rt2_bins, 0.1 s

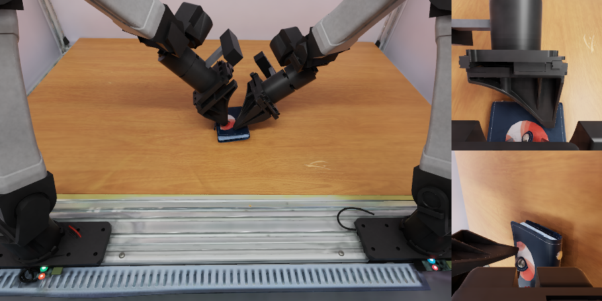R 270 -19 31, -5 80 -60, 3 -60 -80, 0. L 298 18 32, 5 -70 -71, -100 -7 0, 35. Camera -196 31 425, 70 -3 -71, -3 -100 2

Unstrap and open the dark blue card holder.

0 128 129 128 128 127 128 255 128 128 128 128 128 128 133
